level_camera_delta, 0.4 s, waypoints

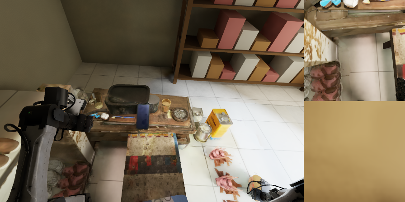R 749 1119 208, 9 94 32, 95 1 -31, 65. L -295 540 363, 2 87 48, 100 2 -8, 94. Camera 1132, 3 72 69, 100 -4 0

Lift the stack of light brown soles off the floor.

R504473501500500500496
